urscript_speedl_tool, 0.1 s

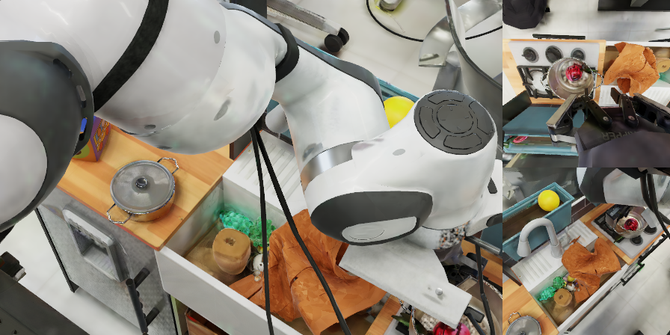R 212 811 427, 11 99 9, -84 4 55, 58. Camera 941, 0 81 59, 100 0 0

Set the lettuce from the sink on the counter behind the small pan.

speedl(in_tool([0.002, 0.143, 0.002, 0.18, -0.01, -0.07]), a=5)
rq_move(91)
